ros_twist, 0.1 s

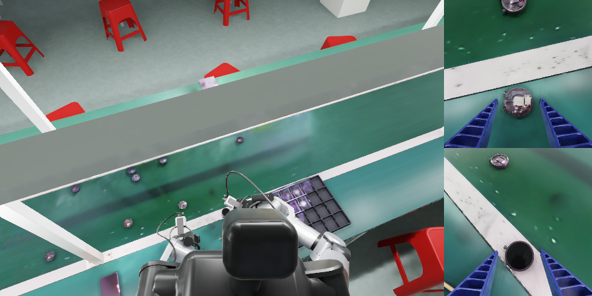R 395 28 26, 26 67 -70, 93 -37 -1, 62. L 274 215 28, 49 7 -87, 15 -99 0, 61. Camera -83 49 1292, 56 0 -83, -1 -100 0

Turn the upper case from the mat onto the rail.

right_twist: {linear: {x: -0.002, y: -0.005, z: 0.021}, angular: {x: 0.00, y: 0.00, z: 0.00}}
right_gripper: {position: 0.063}
left_twist: {linear: {x: -0.005, y: -0.007, z: -0.015}, angular: {x: 0.00, y: 0.00, z: 0.00}}
left_gripper: {position: 0.062}
